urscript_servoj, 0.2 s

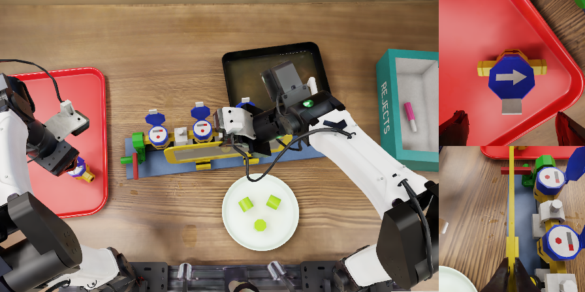R joints 26 96 69 -41 -45 -60, 273 23 169, -8 76 -65, 99 11 1, 4. L joints 27 95 73 -69 0 63, 255 382 127, 0 0 -100, -56 -83 0, 64. Camera 24 35 906, 31 0 -95, -1 -100 0
servoj([0.4533, 1.6718, 1.2045, -0.7149, -0.7893, -1.0520]) # right
rq_move(244) # right
servoj([0.4658, 1.6552, 1.2732, -1.1980, -0.0083, 1.1053]) # left
rq_move(81) # left

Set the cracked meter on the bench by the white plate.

servoj([0.4581, 1.6701, 1.1781, -0.6851, -0.7787, -1.0410]) # right
rq_move(255) # right
servoj([0.4674, 1.6913, 1.2052, -1.1112, -0.0088, 1.1066]) # left
